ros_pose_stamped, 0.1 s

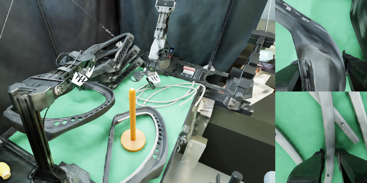R -50 -235 16, 0 0 -100, 73 -68 0, 13. L 226 62 141, 46 -2 -89, 19 -97 12, 47. Camera -335 523 723, 34 -65 -68, -89 -47 1
right_pose: {position: {x: -0.0498, y: -0.2347, z: 0.0155}, orientation: {x: 0.917, y: 0.398, z: -0.001, w: 0.001}}
right_gripper: {position: 0.0133}
left_pose: {position: {x: 0.2264, y: 0.0615, z: 0.1414}, orientation: {x: 0.966, y: 0.107, z: 0.233, w: 0.037}}
left_gripper: {position: 0.0466}

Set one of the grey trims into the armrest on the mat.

right_pose: {position: {x: -0.0497, y: -0.2348, z: 0.0153}, orientation: {x: 0.917, y: 0.399, z: -0.001, w: 0.001}}
right_gripper: {position: 0.0000}
left_pose: {position: {x: 0.2464, y: 0.0783, z: 0.0999}, orientation: {x: 0.963, y: 0.119, z: 0.240, w: 0.001}}
left_gripper: {position: 0.0020}
